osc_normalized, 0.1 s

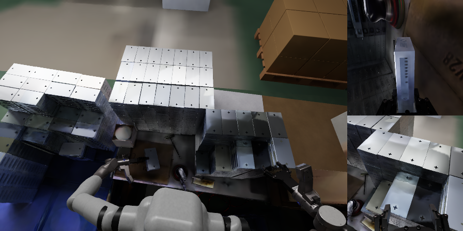R 257 -444 571, 76 29 -58, 37 -93 2, 70. L 343 215 87, 32 -84 -44, -16 41 -90, 28. Camera 80 16 1359, 46 2 -89, 8 -100 2

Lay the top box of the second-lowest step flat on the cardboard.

[0.000, 0.000, 0.000, 0.000, 0.000, 0.000, -1.00, 0.002, 0.002, -0.045, 0.000, 0.000, 0.000, 1.00]
